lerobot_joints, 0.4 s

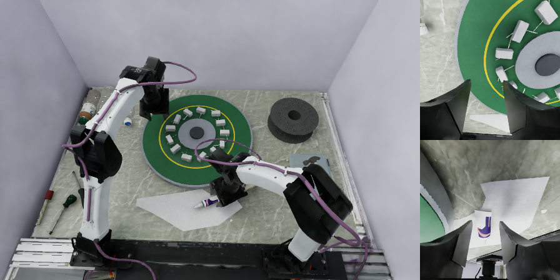R joints 44 98 56 -44 -3 105, 194 -59 24, 3 9 -100, -88 -48 -7, 45. L joints -17 130 130 -70 -8 -20, 470 176 141, 36 4 -93, 8 -100 -1, 53. Camera -104 -44 867, 54 2 -84, 3 -100 0
{"right_j1.pos": 44.1, "right_j2.pos": 98.0, "right_j3.pos": 56.4, "right_j4.pos": -43.5, "right_j5.pos": -2.7, "right_j6.pos": 105.2, "right_grip.pos": 51, "left_j1.pos": -17.0, "left_j2.pos": 130.5, "left_j3.pos": 130.3, "left_j4.pos": -70.4, "left_j5.pos": -8.3, "left_j6.pos": -20.1, "left_grip.pos": 60}

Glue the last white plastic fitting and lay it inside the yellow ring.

{"right_j1.pos": 43.7, "right_j2.pos": 95.5, "right_j3.pos": 60.6, "right_j4.pos": -51.4, "right_j5.pos": -3.0, "right_j6.pos": 104.8, "right_grip.pos": 52, "left_j1.pos": -17.1, "left_j2.pos": 131.1, "left_j3.pos": 131.2, "left_j4.pos": -70.8, "left_j5.pos": -8.0, "left_j6.pos": -20.2, "left_grip.pos": 61}
